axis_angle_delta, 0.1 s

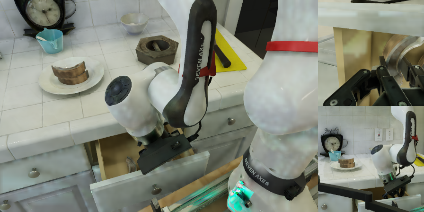R 234 114 78, -4 -39 -92, 15 91 -39, 27. Camera -130 374 714, 62 -38 -69, -51 -86 1

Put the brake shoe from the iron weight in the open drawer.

position: 0.7 0.0 -1.1; rotation: -0.68 -0.71 -0.19 1.4; gripper: 0.0
